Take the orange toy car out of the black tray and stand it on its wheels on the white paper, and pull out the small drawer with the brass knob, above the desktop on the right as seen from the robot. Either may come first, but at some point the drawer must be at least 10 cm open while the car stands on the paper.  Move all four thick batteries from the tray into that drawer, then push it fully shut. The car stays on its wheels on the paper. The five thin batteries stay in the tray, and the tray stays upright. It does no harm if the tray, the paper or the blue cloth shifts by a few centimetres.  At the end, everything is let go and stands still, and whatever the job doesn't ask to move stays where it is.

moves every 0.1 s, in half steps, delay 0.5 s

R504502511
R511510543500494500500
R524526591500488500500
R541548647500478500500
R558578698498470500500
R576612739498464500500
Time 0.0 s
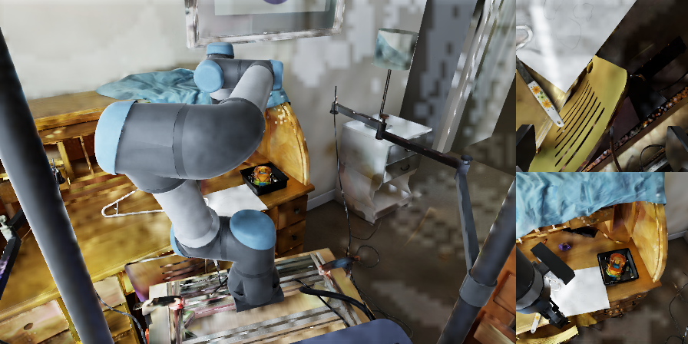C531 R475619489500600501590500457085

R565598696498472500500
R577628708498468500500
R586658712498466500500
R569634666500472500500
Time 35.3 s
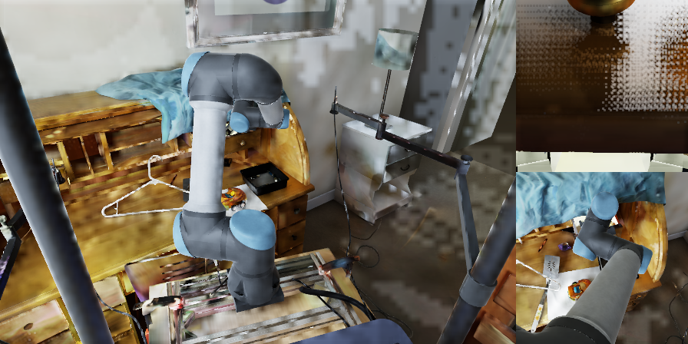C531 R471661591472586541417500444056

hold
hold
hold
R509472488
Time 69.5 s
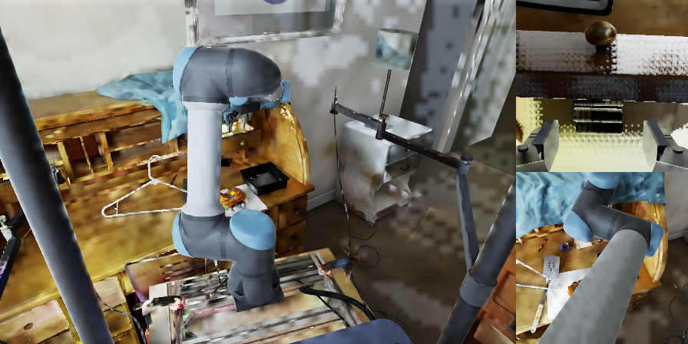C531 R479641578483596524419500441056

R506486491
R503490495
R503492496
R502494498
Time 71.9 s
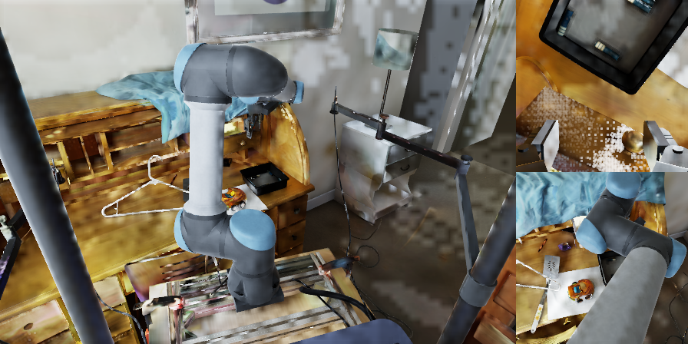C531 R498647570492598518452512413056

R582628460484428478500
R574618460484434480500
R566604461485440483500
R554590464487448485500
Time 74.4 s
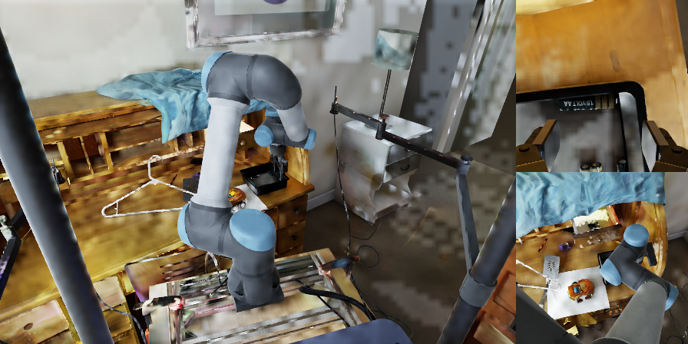C531 R526690560511599504537500407041

R498526508
R499518506
R499512506
R499508506
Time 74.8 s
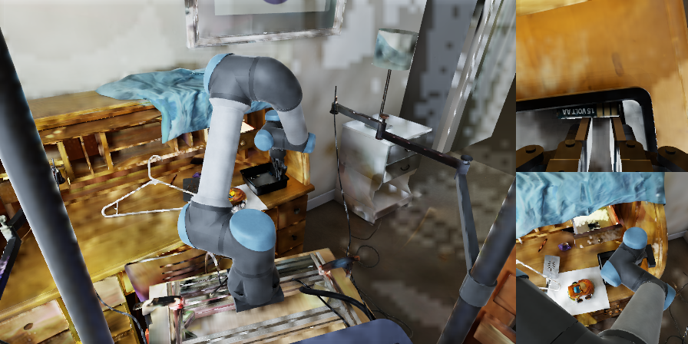C531 R526695560511599504536500407009

R499504506
R499504504
R496502509
R493502513
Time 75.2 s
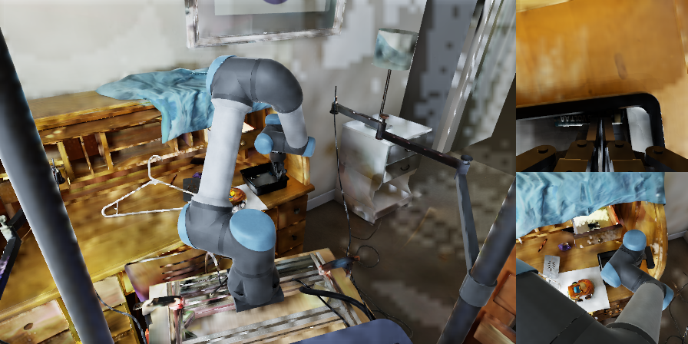C531 R527699560511599504536499407003

R488502518
R486502519
R485502521
R485502521
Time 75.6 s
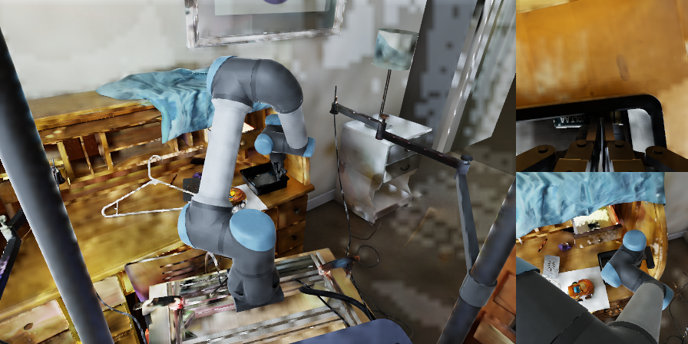C531 R527699561511599504536500407003

R485502523
R483502523
R486502518
R489502512
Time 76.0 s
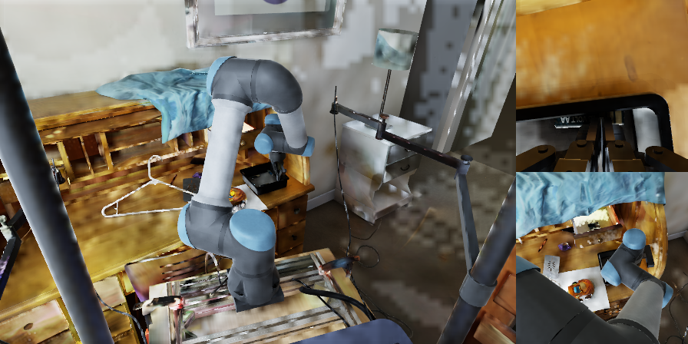C531 R526699563511599504536500407003

R490486508
R491472504
R488460499500500500540
R484448499502500498540
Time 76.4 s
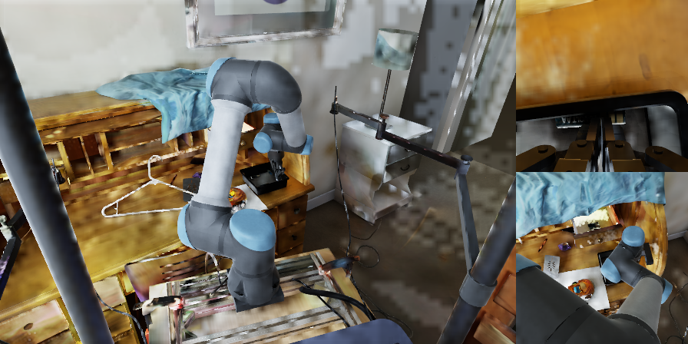C531 R525699565511599504536500407003

R486456499502500498540
R489466502502500498540
R493478503502498500540
R495486503502498500528
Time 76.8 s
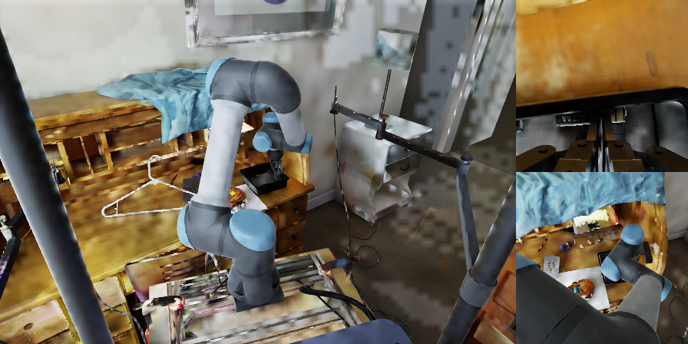C531 R524698566511599503536499407003

R500500500500500500517
R500500500500500500516
hold
hold
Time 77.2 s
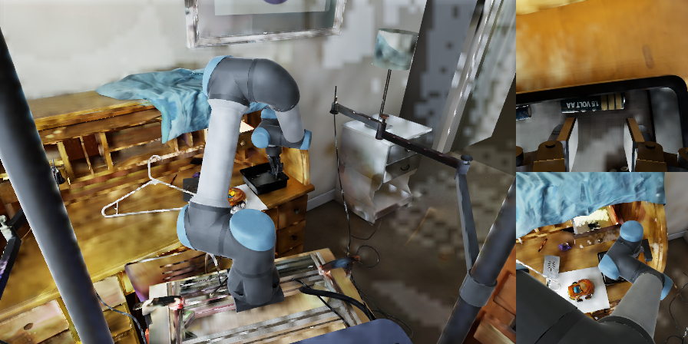C531 R522694565511599504536499407038

hold
hold
hold
hold
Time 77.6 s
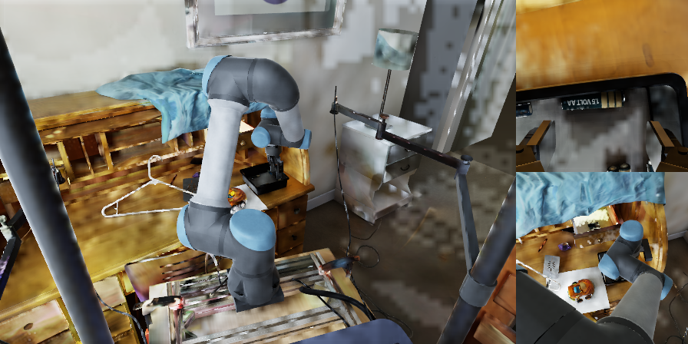C531 R522693565511599504536499407060

R503510505500496498500
R506520511503490496500
R509532516503486496500
R509530516503486496500
R509536514503488496500
R510538510500492498500
R511536508
R509530506
R507524506
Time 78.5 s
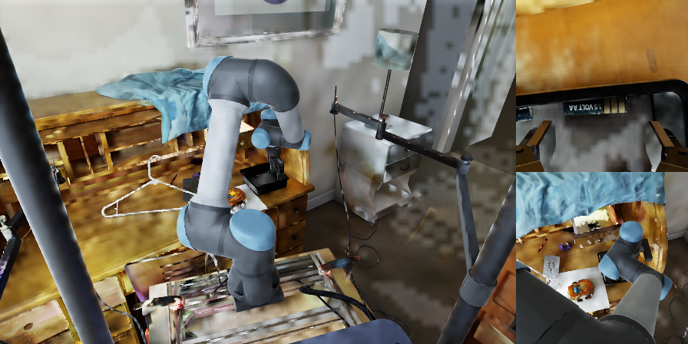C531 R523696567512599505539500408060

R505516503
R504510503
R504506503502500500460
R504502503502500500460
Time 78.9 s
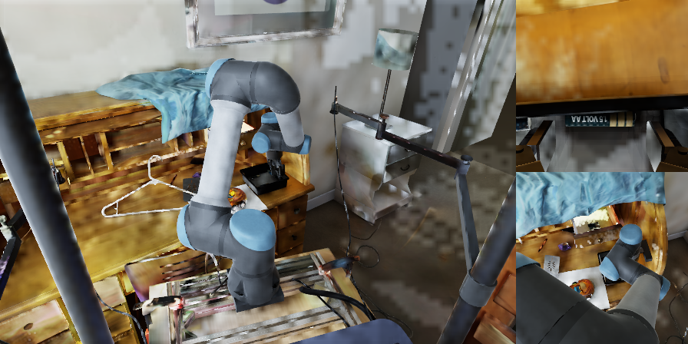C531 R524700568513599505542500409060

R502502502502500500460
R502502500500500500460
R500502500500500500460
R498500498500500500460
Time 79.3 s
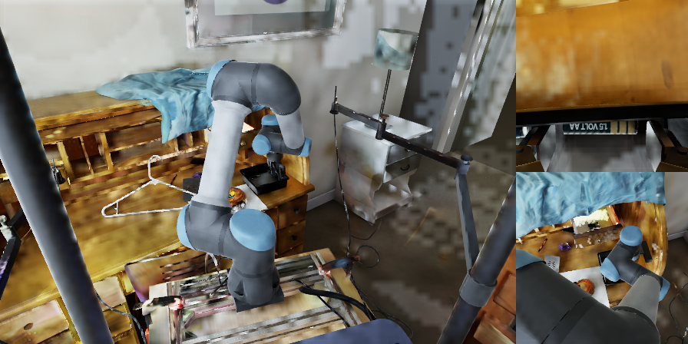C531 R524701568513599505542499409060

R498500498498500500460
hold
hold
hold
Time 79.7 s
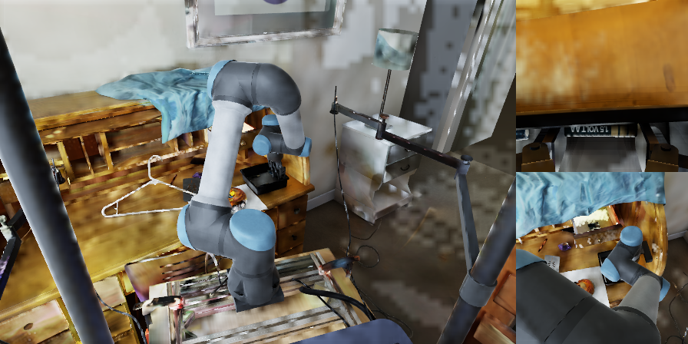C531 R525701568513599506542500409046

hold
R491460496
R481420492500502502490
R469394491503516507490
R458380493505530513490
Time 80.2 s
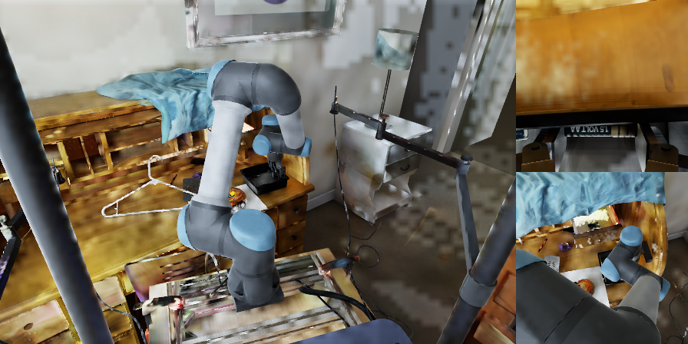C531 R525701568513599506542500409046

R452384496506542518490
R447390497508550520490
R447398499508556522490
R447402499508558522490
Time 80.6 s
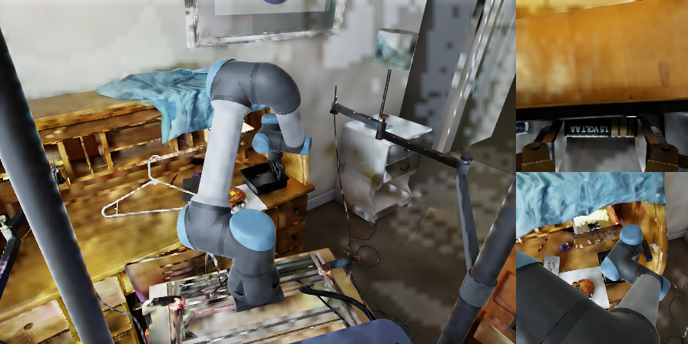C531 R523697567513599505541499409046

R447404501508560522490
R447404501508560522490
R445404501508560522490
R445404501509560524490
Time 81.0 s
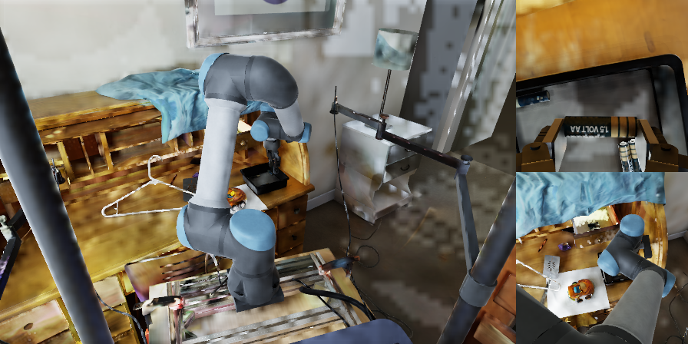C531 R518684566506600505525504403046

R445404501509558524490
R447404501509558524490
R447404501509558524490
R447404499507560524490
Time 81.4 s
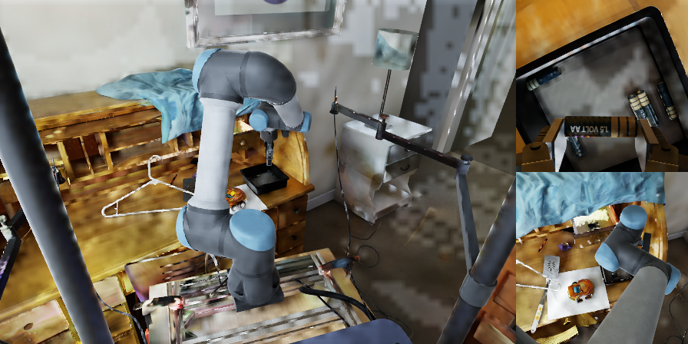C531 R512674566499600507499507400046

R444404503507560524490
R442404504507560524490
R436400515508560522490
R427396528510560522490
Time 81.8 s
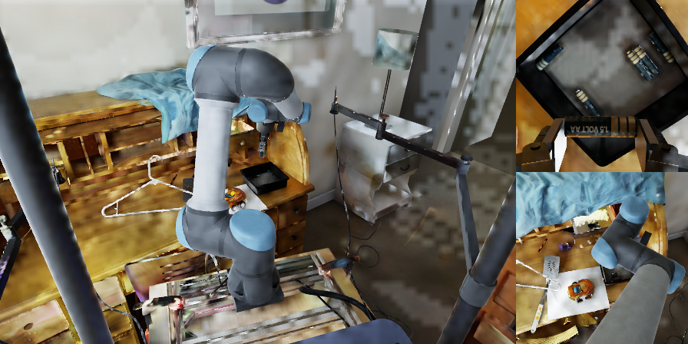C531 R506665566492599511477509403046

R417392544510560522490
R408388556509560524490
R401384565509558524490
R397382570507558524490
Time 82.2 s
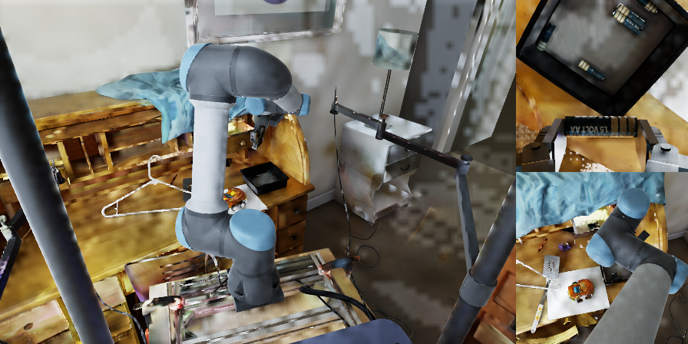C531 R499653566485597517450507414046

R419408555506544518490
R443434537503530513490
R467462522503518507490
R483480511501508504490
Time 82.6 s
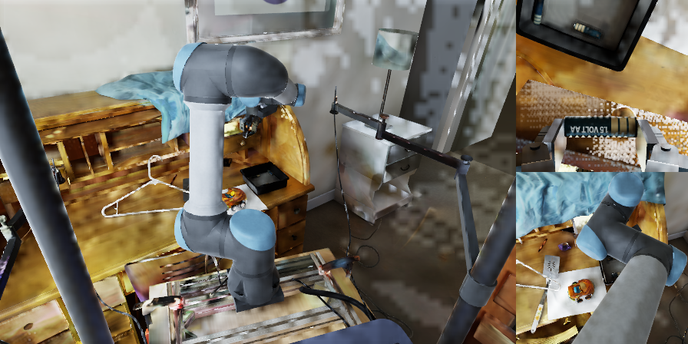C531 R489641571481595524429504429046

R491490506
R495494503
R498496502
hold
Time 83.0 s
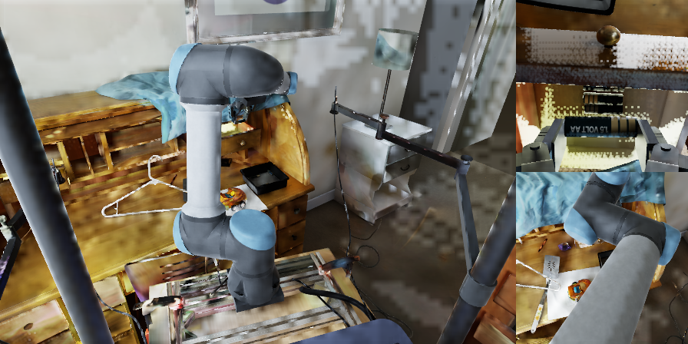C531 R480631578480593530418500443046

hold
hold
hold
R497512504
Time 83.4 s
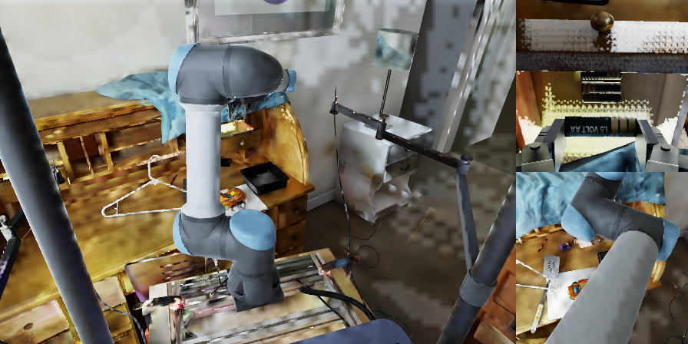C531 R479630578479593531417500444046

R496524507
R494534509
R492544511
R491548512
R492546511
R492548511
R492548511
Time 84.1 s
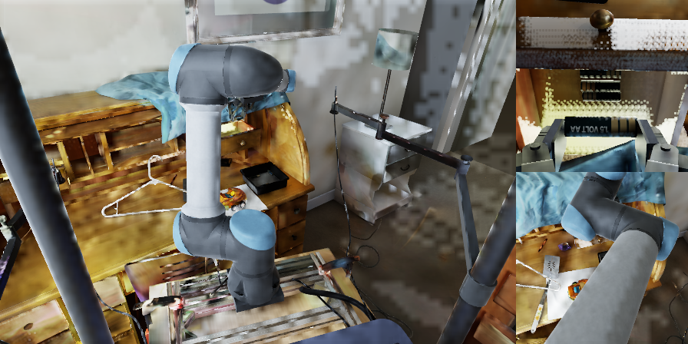C531 R479631579479593531417500444046

R492550511
R491550512
R491552512
R492548511
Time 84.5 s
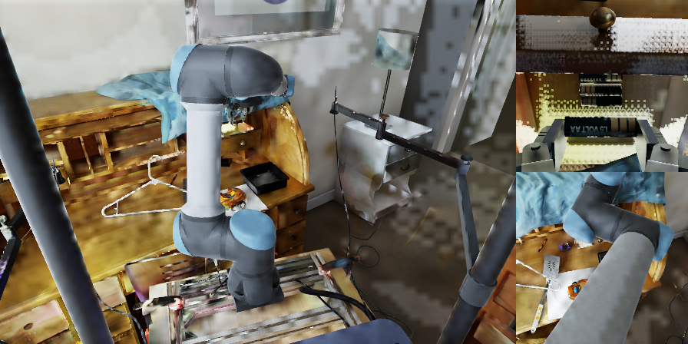C531 R478635580479593531417500444046

R492548511
R492548511
R492550511
R492550511
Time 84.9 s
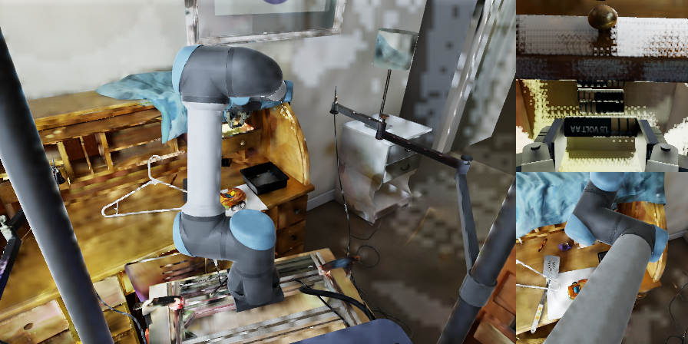C531 R477641582479593531417500444046

R490552510
R492548511
R492548511
R492548511
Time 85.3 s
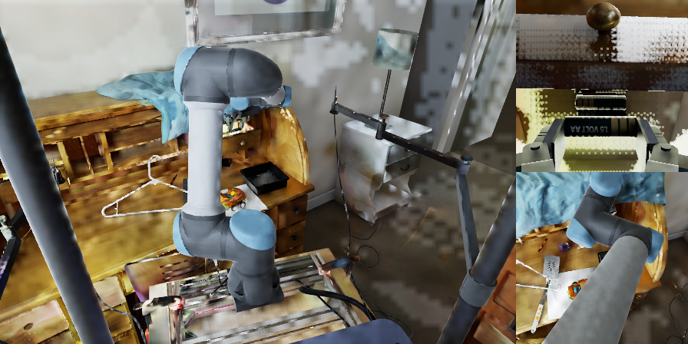C531 R476646584479593531417500444046

R492538507
R495528505500502500514
R498518502500502500510
R498512500500502500510
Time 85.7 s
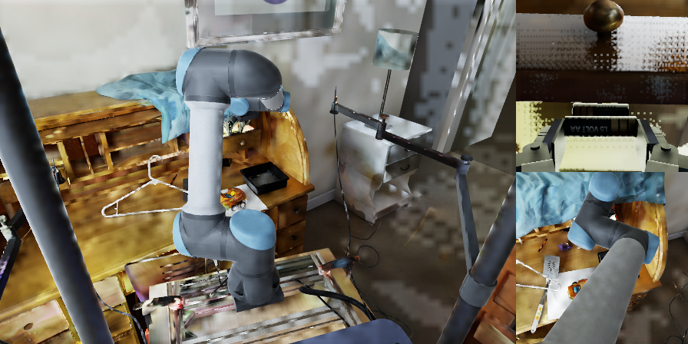C531 R475652585479593531417500444046

R498508498500500500510
R498508498500500500506
R500506498
R500504498
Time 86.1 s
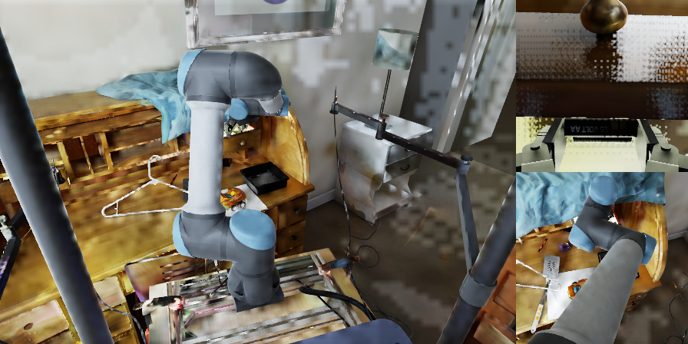C531 R474655586479593531417500444046

hold
hold
hold
hold
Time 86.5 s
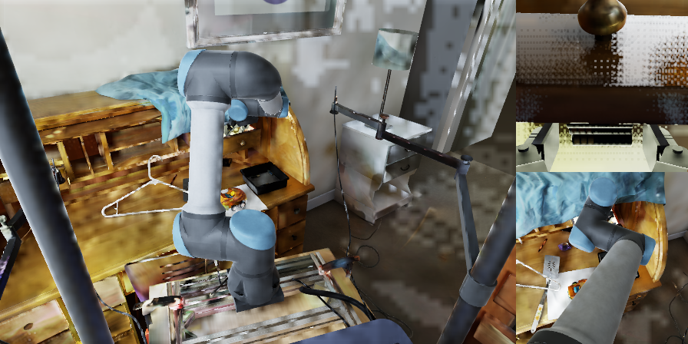C531 R474656586479593531417500444056

hold
R506464491
R512432482
R523396468
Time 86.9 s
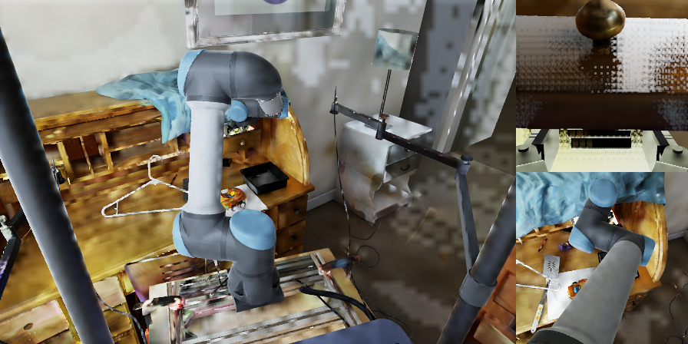C531 R474657586479593531417500444056

R531368458505500503500
R544362438513500507500
R556366420520500512500
R565374405525500516500
R571382394531500519500
R554412417525500516500
R537438442518500510500
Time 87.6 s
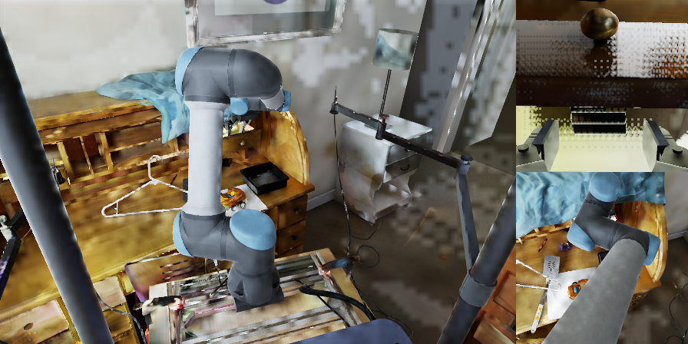C531 R477646582478593531417499444056

R522462466511500506500
R510478484505500503500
R506486491
R503490496
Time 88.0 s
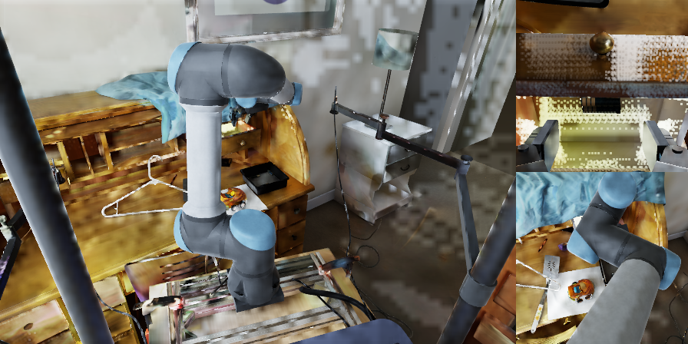C531 R485631571472587540417499444056

R500494498
hold
hold
hold
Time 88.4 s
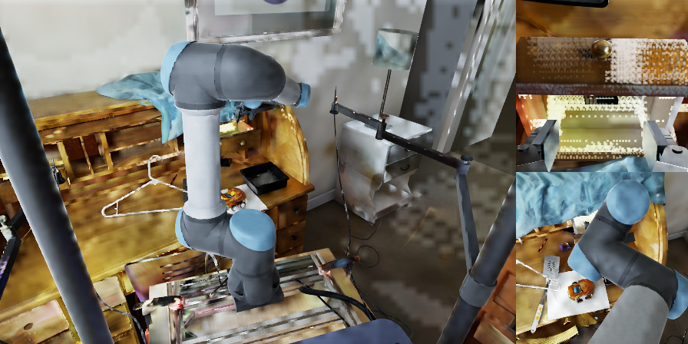C531 R487628567470585544417500444056

hold
hold
R500510502
R502530509504500503500
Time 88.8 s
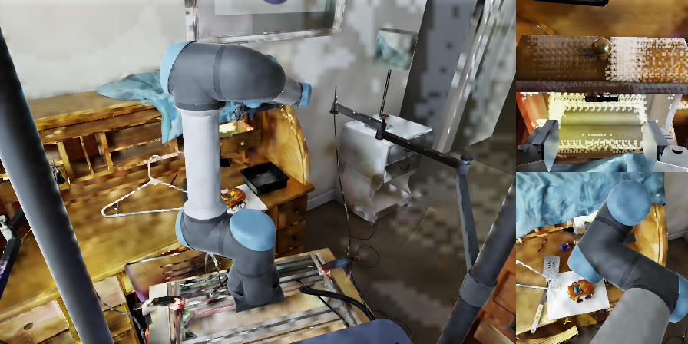C531 R487627567470584544417500444056

R505562513509502506500
R509596516514502509500
R509622514519502514500
R509638508521500515500
R505642497523500517500
R501634486521500515500
R498614479519500514500
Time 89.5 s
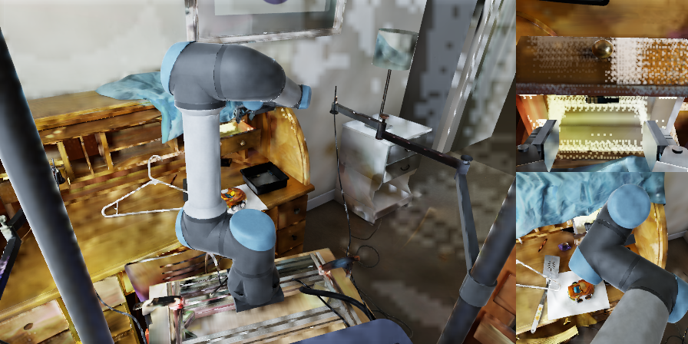C531 R487631568469583546417500444056

R496586479516500510500
R497558483511500506500
R498534489505500503500
R499520494
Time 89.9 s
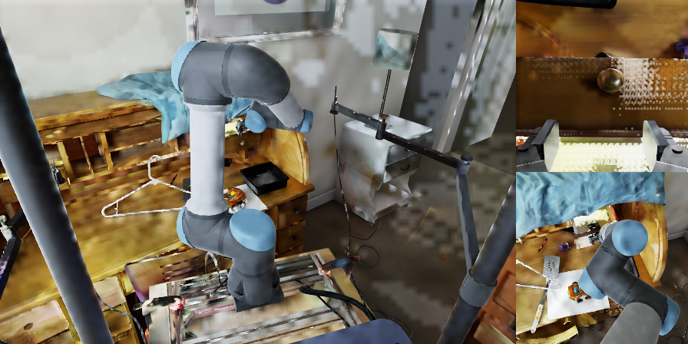C531 R488647569464576554417500444056

R501512496
R500508498
R500506498
R500506500
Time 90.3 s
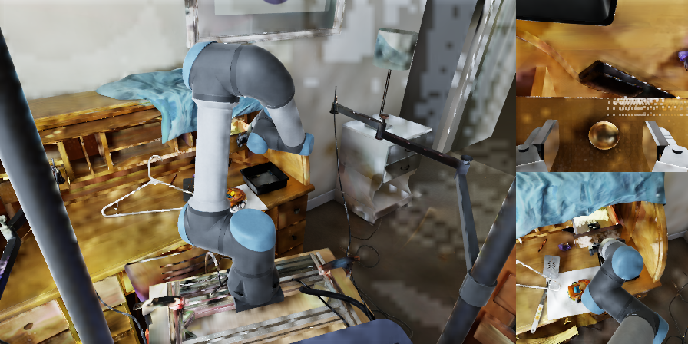C531 R488655567461572558417500444056

hold
hold
hold
R496500507
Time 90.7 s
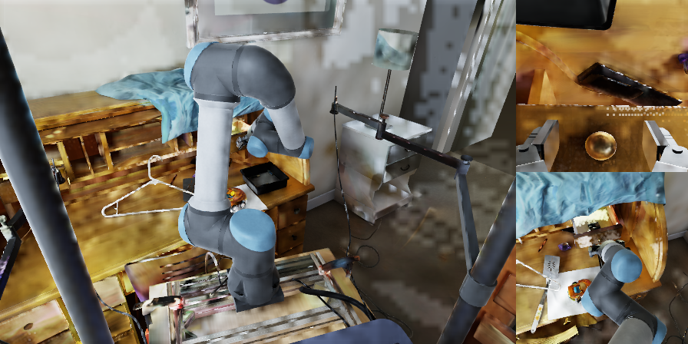C531 R488657566461571559417500444056

R491498512
R488498520
R484498525
R482498529
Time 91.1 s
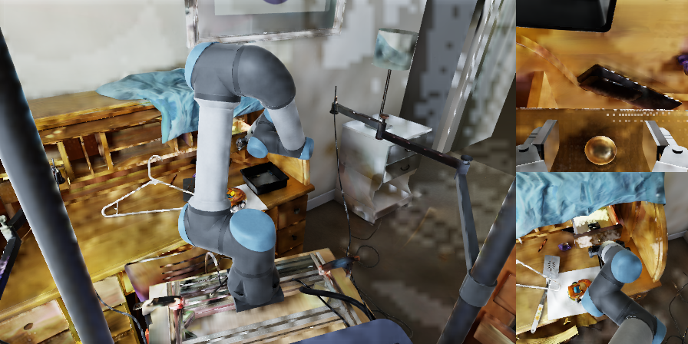C531 R488658566461571558417500444056

R482498529
R481498531
R481496531
R481496531
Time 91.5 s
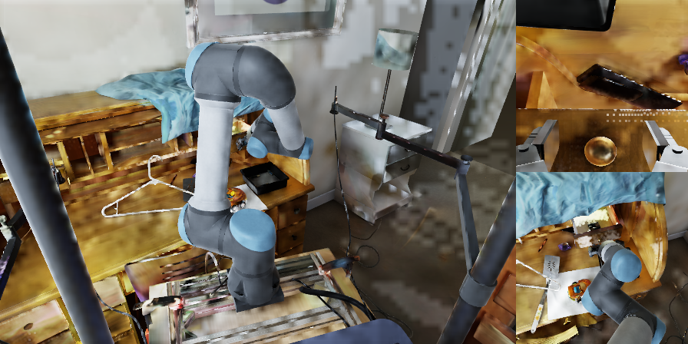C531 R487658567461571558417500444056

R479496530
R482496529
R482498529
R482498529
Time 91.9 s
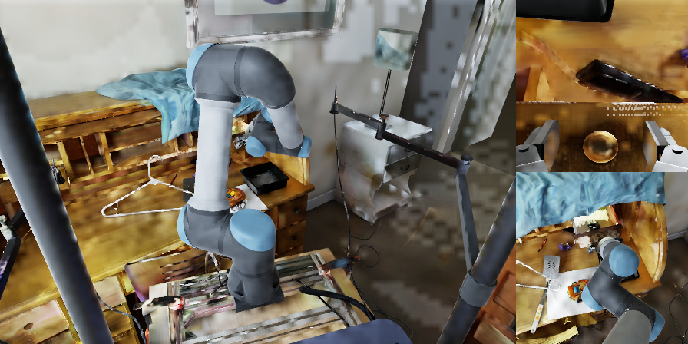C531 R485658570461571558417500444056

R480498528
R479498530
R479498530
R479498530
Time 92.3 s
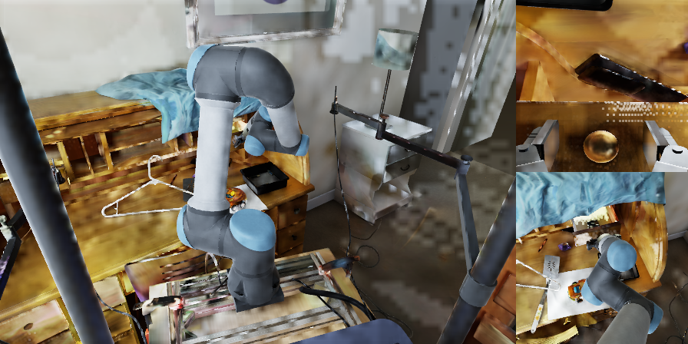C531 R483658574461571558417500445056

R479496530
R479496530
R479496530
R479498530
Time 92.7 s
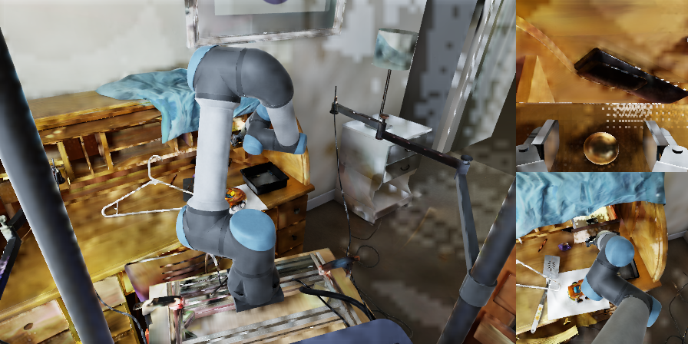C531 R481659576461571558417500445056

R482498529
R482498529
R480498528
R479496530
